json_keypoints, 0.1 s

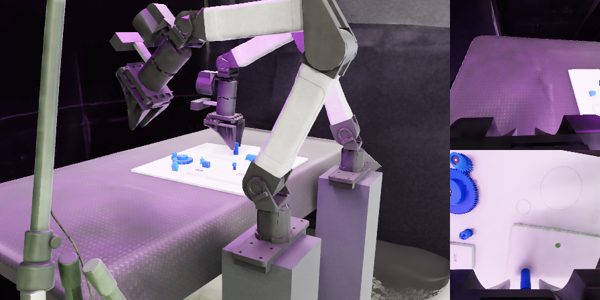R 347 -199 51, 8 1 -100, 14 -99 0, 44. L 311 266 199, 75 -1 -67, 0 -100 1, 28. Camera -328 951 382, 51 -82 -25, -85 -53 0
{"right": {"points": [336.4, -199.9, 170.7, 342.0, -166.8, 51.2, 351.2, -230.3, 51.2]}, "left": {"points": [221.7, 267.2, 279.2, 311.2, 242.1, 199.6, 311.3, 289.9, 198.9]}}

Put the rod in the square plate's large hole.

{"right": {"points": [336.6, -199.8, 170.3, 342.3, -167.8, 50.7, 351.1, -229.5, 50.8]}, "left": {"points": [221.8, 267.2, 279.2, 311.2, 242.3, 199.6, 311.3, 289.6, 198.9]}}
